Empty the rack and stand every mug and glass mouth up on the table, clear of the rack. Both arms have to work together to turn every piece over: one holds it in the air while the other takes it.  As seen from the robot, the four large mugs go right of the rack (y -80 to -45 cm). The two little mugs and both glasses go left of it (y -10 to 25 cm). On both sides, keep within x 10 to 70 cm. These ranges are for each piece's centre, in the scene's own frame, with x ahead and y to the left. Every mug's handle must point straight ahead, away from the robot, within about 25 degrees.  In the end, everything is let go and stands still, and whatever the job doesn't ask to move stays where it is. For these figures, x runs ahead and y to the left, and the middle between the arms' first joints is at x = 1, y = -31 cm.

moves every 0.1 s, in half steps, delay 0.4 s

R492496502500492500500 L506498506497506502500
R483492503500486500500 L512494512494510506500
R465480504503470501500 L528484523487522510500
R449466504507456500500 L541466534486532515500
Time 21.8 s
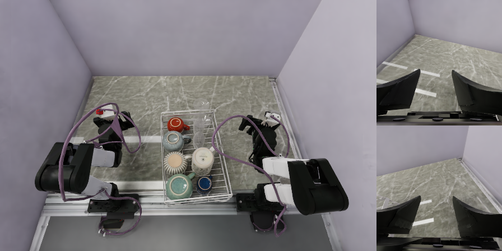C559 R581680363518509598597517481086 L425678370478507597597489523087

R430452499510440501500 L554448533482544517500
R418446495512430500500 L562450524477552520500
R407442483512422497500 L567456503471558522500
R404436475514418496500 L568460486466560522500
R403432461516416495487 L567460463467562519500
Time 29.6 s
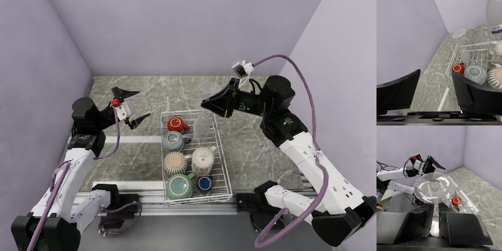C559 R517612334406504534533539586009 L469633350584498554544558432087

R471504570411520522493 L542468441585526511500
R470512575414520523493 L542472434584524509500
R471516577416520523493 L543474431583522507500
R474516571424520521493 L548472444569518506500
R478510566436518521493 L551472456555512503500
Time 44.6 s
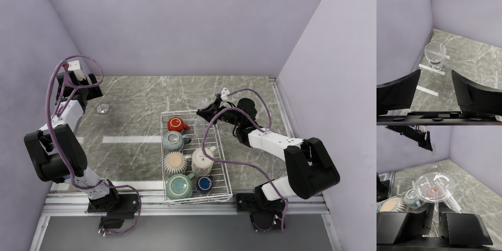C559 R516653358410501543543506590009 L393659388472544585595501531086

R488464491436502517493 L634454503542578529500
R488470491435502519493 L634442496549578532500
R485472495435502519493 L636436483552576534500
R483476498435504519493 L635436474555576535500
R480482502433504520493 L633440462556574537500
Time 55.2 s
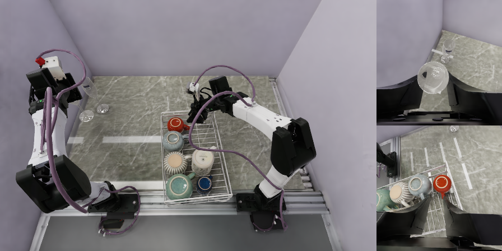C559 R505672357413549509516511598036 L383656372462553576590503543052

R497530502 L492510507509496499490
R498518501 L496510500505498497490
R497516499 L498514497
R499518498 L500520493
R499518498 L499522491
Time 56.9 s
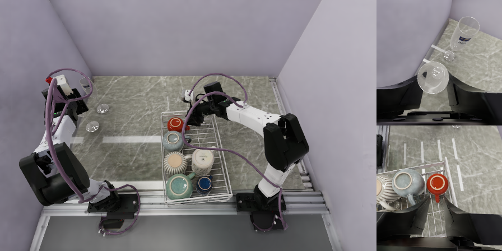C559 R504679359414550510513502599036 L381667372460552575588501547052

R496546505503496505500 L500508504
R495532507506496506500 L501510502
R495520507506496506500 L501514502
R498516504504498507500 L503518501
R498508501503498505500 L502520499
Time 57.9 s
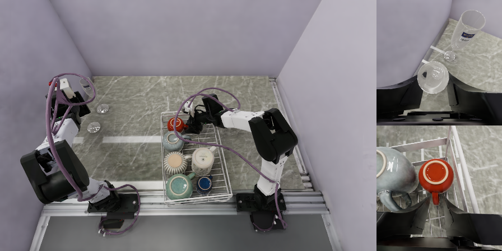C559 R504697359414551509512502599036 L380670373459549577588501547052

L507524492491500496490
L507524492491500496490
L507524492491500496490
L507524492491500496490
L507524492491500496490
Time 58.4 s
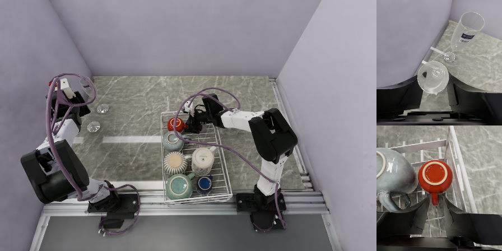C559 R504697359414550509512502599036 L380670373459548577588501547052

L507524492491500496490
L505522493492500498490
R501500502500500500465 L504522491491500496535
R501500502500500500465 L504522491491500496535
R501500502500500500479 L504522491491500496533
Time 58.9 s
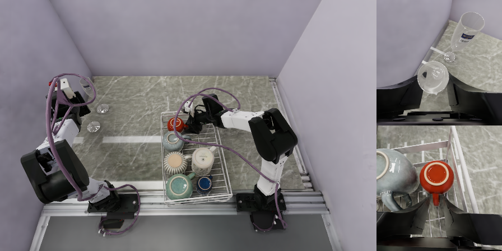C559 R504696359413549508511502599036 L380670374459548577588501547052

R501500502500500500489 L502494499
R501500502500500500489 L494466510510500506500
R500500500500500500489 L494460513514500508500
R500500500 L494460513514500508500
R508490498 L500452500513500506500
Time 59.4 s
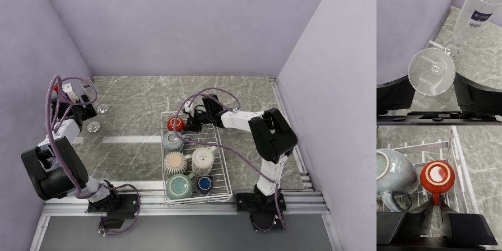C559 R504696359413549508510502599012 L381679371461557572588501547086

R513478495 L507448484511500507500
R523456489 L523438452507500505500
R535434480 L540442421
R547400470496502500490 L566450394494504501500
R552368465497502502490 L586454382488508500500
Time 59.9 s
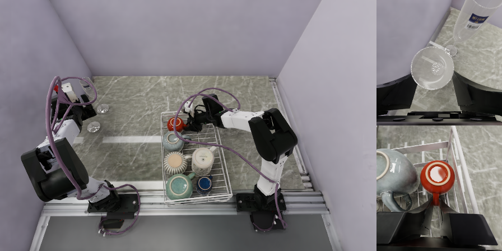C559 R504696359413549508510502599012 L381673371460553575588501547086

R542360461480506505490 L614474406478524510500
R530364460465510507490 L634494431469536518500
R514378464447514508490 L640518462462546529500
R506392459434518506490 L630524477459548538500
R503398457429522505490 L617512487467546547500
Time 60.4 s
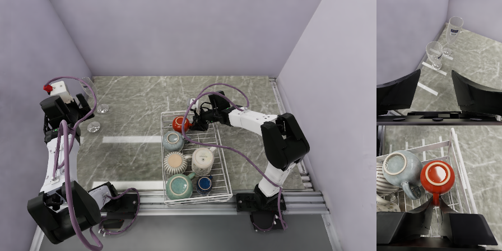C559 R513683354415552507515510598012 L397652355462541583591504540086

R500400456426524504490 L608490495477546553500
R496406458423524503490 L606476496487546554487
R496410461420524502490 L606472499493544555487
R496416465419524501490 L606476496496544556477
R494420466418526499490 L609478492498544557486
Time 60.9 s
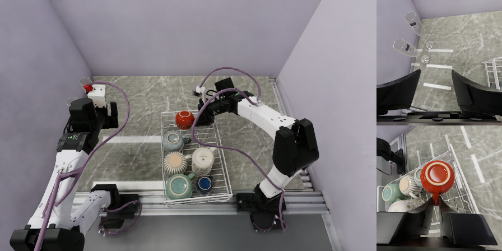C559 R514667349415553500527543586012 L429652353486548586596528500085

R494418466418526499490 L611476484503542556477
R492414467418526499490 L612470478509542555486
R492412470418526499490 L615468467515542554490
R493412472418526499490 L614468461517540553500
R493412472419526496490 L613466452521540548500
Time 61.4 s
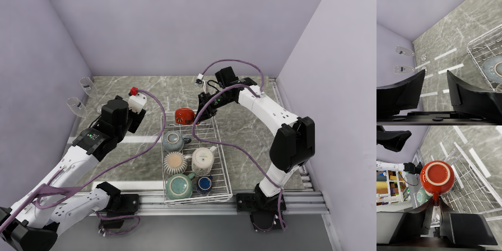C559 R513655346416553491541573554012 L457647350506545589577555467052

R492412475419526496490 L616462449524538546500
R491412477421524495490 L612464437529538541500
R492416479422524497490 L611464433531536537500
R495422480431520496490 L597472444530530531500
R496430481438518497490 L583476461530524527500
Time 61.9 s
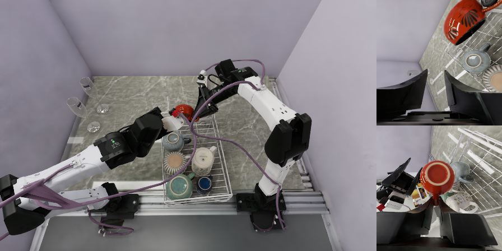C559 R511644344416552483550585516012 L482643339524541588547574452047

R497438483451514499490 L550488499522512517500
R498444485459510501490 L526494529515502510500
R499454487471506503490 L509498532509496504500
R500460488481504507490 L503504526505496504500
R501466490488502507490 L507512512501498506500
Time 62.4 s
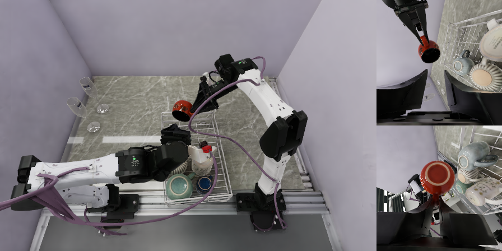C559 R509635344417549476554581479012 L502641325541534585519587456047

R501466490491502508490 L507516508501500506500
R501468490493500508490 L505516509500498507500
R501468490493500508490 L504516507500498507500
R501470490495500507490 L504518507500498507500
R500476493499500505490 L500512504
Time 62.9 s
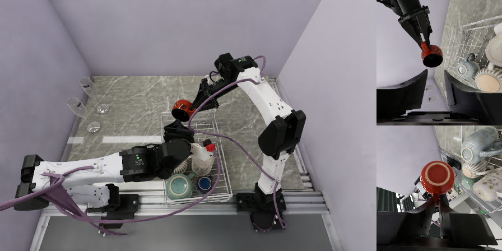C559 R509633344417549474555578469012 L503639328540530586521589459047

R501482495 L499504503
R501488495 L498502501
R502492496
R501496497
R501496497
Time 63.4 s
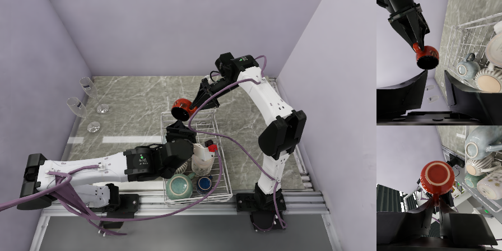C559 R509630343415545472553578466012 L504641329539531587518590459047

R502496499
R502496499
R501496497
R502496499
hold
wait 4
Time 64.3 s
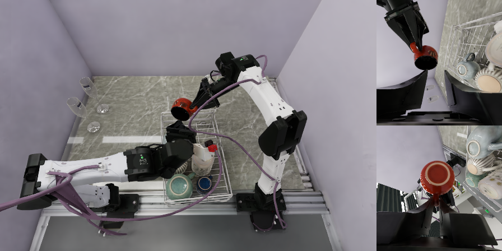C559 R509629343415545472552578466012 L504641329539531587518590459047

L505502504497502495500
L514506508491506489500
L517504525491504484500
L519502537489504481500
L521510543491504484500
L520516546493504488500
L520518539494506490500
L519520533496506493500
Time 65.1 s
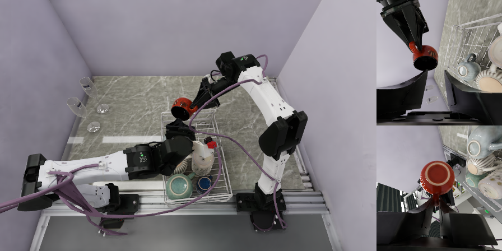C559 R509629343415545472552578466012 L503641333538532587521588458047

L518518522496508498500
L516512516496508498500
L516506507498508497500
L514502501498508497500
L515500498498508497500
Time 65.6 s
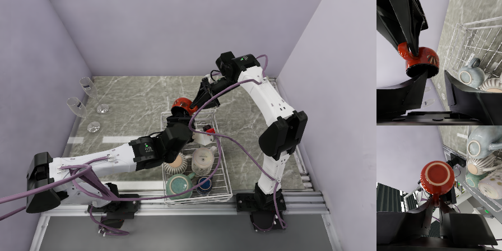C559 R509629343415545472552578466012 L503646342536533587526586457047

L514500496498508497500
L512500497499506498500
L512500497499506498500
L511500498499506498460
L508500498499504498460
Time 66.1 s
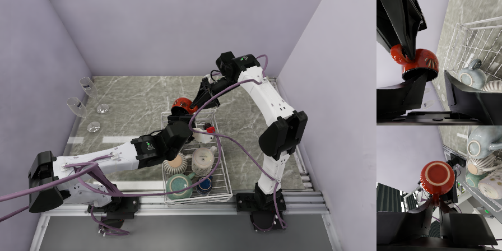C559 R509629343415545472552578466012 L504646344537533587526586456047

L503498498499502498466
L500496500501500497493
L500496500501500497493
L500496500501500497493
L500496500
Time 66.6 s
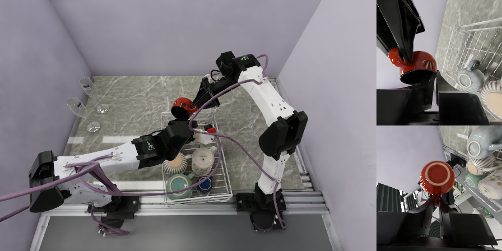C559 R509629343415545473552579467012 L505647343539534585524586455008

L500496500
L500496500
L500496500
L500496500
L500496500
L500496500
L500496500
L500494500
L500496500
L500494500
L500496500
L500496500
L500496500
L500496500
L500496500
L500496500
L500496500
L500496500
L500496500
L500496500
L500496500
L500496500
L500496500
L500496500
R500502500500500500530
R500502500500500500530
R500502500500500500526
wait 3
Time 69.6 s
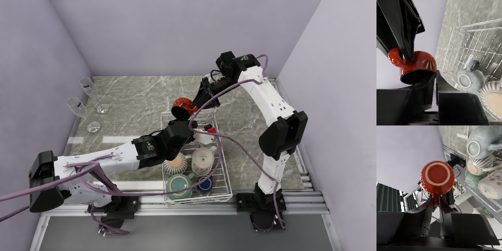C559 R509629343415545473552579467039 L505647343540533585526585455007

hold
R507500505502500503500 L487504486
R514496513506500506500 L477506472
R531488528513500514500 L446516443497498506494
R545482541517500520500 L420528422493496508494
R555478551527500526500 L404550450478484518494
R558480559536498530500 L394566490464472526494
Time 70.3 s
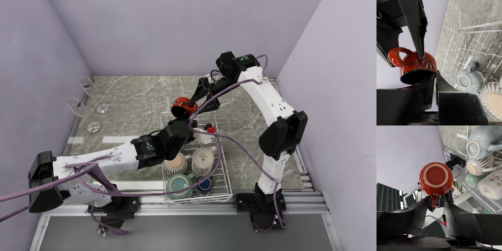C559 R510629343415545473552579468041 L505645343541532586527585455007

R563494552545498522500 L403584540449460532494
R568500541554498517500 L412590563439456534494
R576504527560500507500 L426586568431458524494
R581502515566502501500 L431586561426460516494
R584502502570504494500 L429586553423460508494
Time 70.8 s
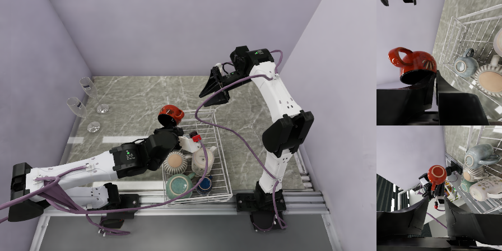C559 R522626353409540486541590488041 L488650339529545584530580447007

R587504498575504486500 L427586545423458503494
R588512500576506479500 L423586535425458498494
R590522503573506474500 L421584528426456492494
R591534505569508467500 L418582518427454487494
R594536506568508462500 L418578513427452482494
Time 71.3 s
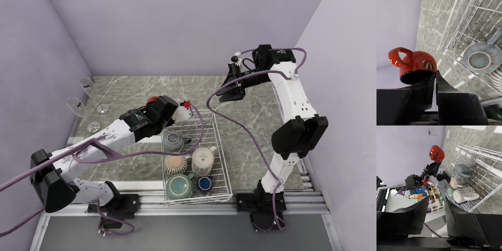C559 R537627353409541503541589518041 L476660356505573568544560433007

R593536501566508459500 L418576506430452479494
R595536500565508457500 L418576499429450474494
R596538497562506452500 L419576487430450471494
R597540496559508450500 L420574482432448468494
R593540497553506448500 L423574475434448467494
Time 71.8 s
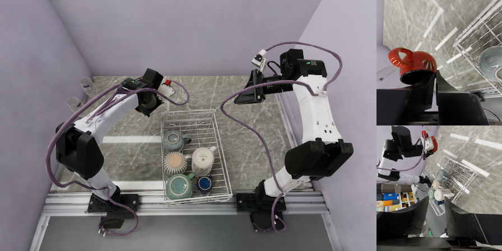C559 R553630349417549528556567549041 L459672370497592539571530436007

R589540497547508449500 L429572470437448463494
R579534500540506453500 L451578464446458467494
R569532504533506458500 L472582456453468472494
R556524509524504465500 L500572452463484480494
R545522510516504472500 L517564453470494485494
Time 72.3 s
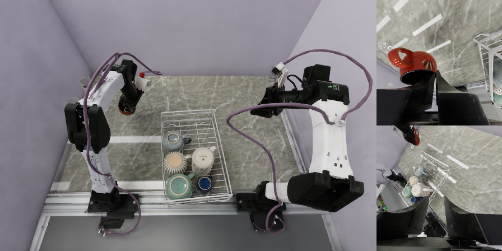C559 R569637343434555551572529562041 L438685377505599513592500461007

R534516515508504482500 L523548456474498487494
R525514515503504489500 L522536462478500490494
R519512517500502493500 L520526463479500492494
R515510514 L519522461477500493494
R514510513 L519522457477500493494
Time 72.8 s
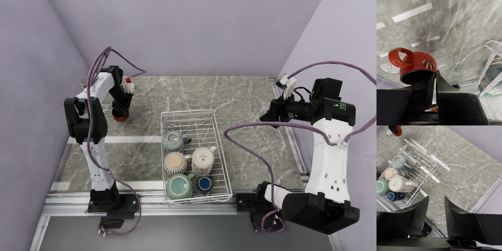C559 R577640341446557562577504564041 L432696377513599503596488475007

R513510514 L518522455475500494494
R512510512 L515520459478500494494
R509510511 L512514465481500495494
R505506509 L509504472486502496494
R502502503 L504496484492502498494
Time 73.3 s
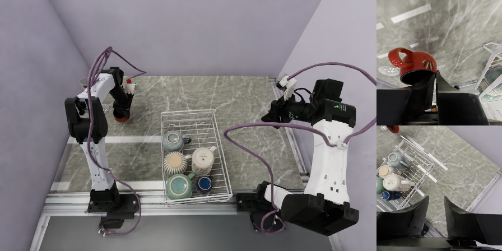C559 R578641341447557563577501564041 L433697377515599503596486476007

L501494490
L498496497
hold
L498498504
L498498504
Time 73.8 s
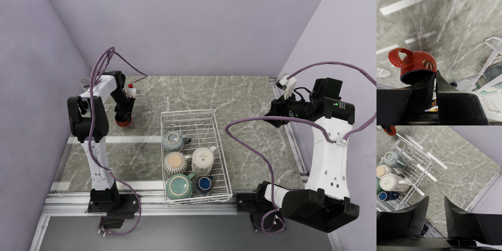C559 R579642343448559562578502563041 L434699372517598494596482477007

L498498504
L499498505
L499498505
L498498504
L498498504
L498498504
L499498503
L500498504
L500498504
L499498503
L499508503501502502494
L499516503
L499522503499506503494
L498530501499506503494
L499532498498506504494
L500536496496506505494
L499534494496506505494
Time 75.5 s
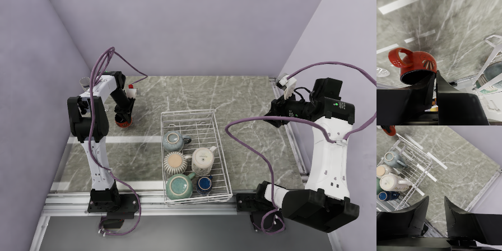C559 R579642343448559562578502563041 L434699372517598495595482476007

L498534492496504505494
L496532493496504505494
L494530494496502505494
L495530496496502505494
L494530494496500505494
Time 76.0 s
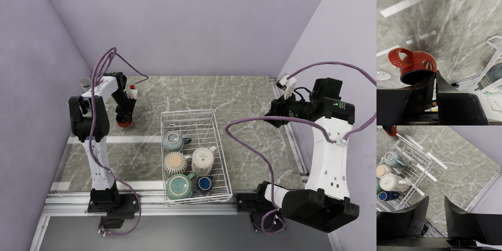C559 R579642343448559562578502563041 L435702372517598494595482473007

L496528493496500505494
L495524491496500505494
L496522493496500505494
L496520493496500505494
L495520491496500505540
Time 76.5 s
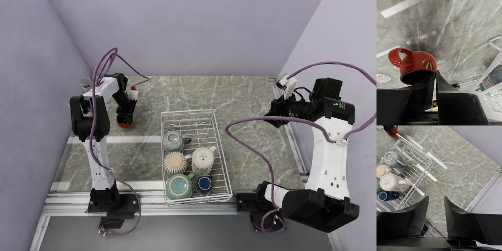C559 R579642343448559562578502563041 L435704373517598494594482473007

L495518491496500505540
L496516493495500503535
L498510497
hold
L501498502
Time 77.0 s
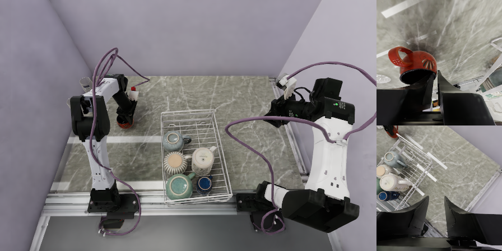C559 R579642343448559562578502563041 L434705372516598494595483473044

L502496503
L498478504
L496460505
L489418509
L482382508
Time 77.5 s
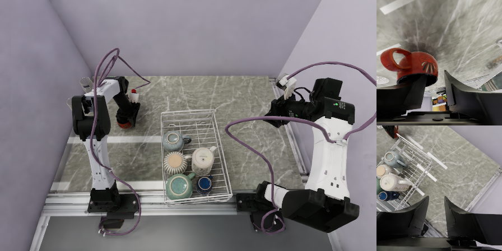C559 R579642343448559562578502563041 L434707371515598492595483473047

L517362509505506501500
L554362501506510503500
L602378489508516507500
L642386485513518506500
L662396475518518503500
L658398470522514501500
